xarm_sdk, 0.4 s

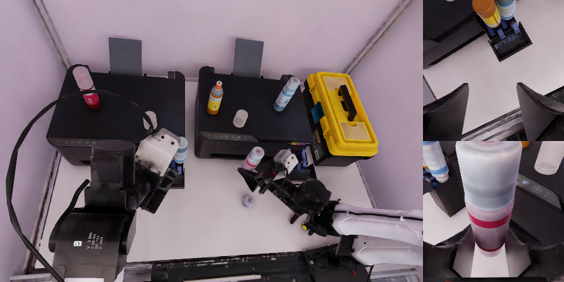R 287 -45 171, 82 57 -6, 57 -82 -3, 36. L 241 238 294, 64 -34 -69, -59 -79 -16, 61. Camera 36 211 821, 46 -22 -86, -20 -97 15
right.set_servo_cartesian([287.0, -45.3, 170.7, -157.3, -86.2, 12.1])
right.set_gripper_position(348)
left.set_servo_cartesian([241.4, 238.4, 293.9, -166.9, -45.1, -46.1])
left.set_gripper_position(586)

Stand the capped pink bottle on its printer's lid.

right.set_servo_cartesian([362.9, -114.4, 250.4, -45.7, -83.3, -125.4])
right.set_gripper_position(0)
left.set_servo_cartesian([265.3, 283.0, 318.8, -179.1, -59.3, -10.4])
left.set_gripper_position(590)
